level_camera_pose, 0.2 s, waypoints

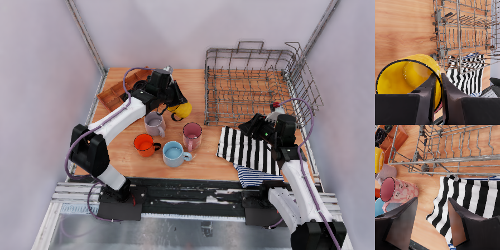R 244 754 451, -38 42 83, 85 51 14, 49. L -20 717 566, 52 59 62, 80 -58 -13, 8. Camera 928, -1 85 52, 100 1 0
R561689363462542583585551514049 L495679391552559562580442487008

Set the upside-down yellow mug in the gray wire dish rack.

R551680360448532579573565521048 L495665389564538567562423484000
